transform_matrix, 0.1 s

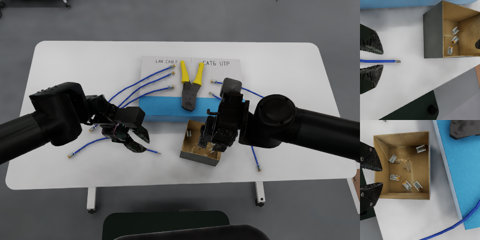R 365 -125 108, 0 1 -100, -28 -96 -1, 21. L 396 78 45, -16 -53 -83, -96 29 0, 20. Camera 131 20 862, 40 -7 -92, -2 -100 6
right matrix: 0.961 -0.276 -0.002 0.365 -0.276 -0.961 0.008 -0.125 -0.004 -0.007 -1.000 0.108; gripper: 0.021
left matrix: -0.240 -0.958 -0.157 0.396 -0.798 0.287 -0.529 0.078 0.552 -0.002 -0.834 0.045; gripper: 0.020

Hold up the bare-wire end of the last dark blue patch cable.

right matrix: 0.961 -0.276 -0.003 0.365 -0.276 -0.961 0.008 -0.125 -0.005 -0.007 -1.000 0.108
left matrix: -0.237 -0.957 -0.165 0.389 -0.799 0.289 -0.528 0.070 0.553 0.007 -0.833 0.022
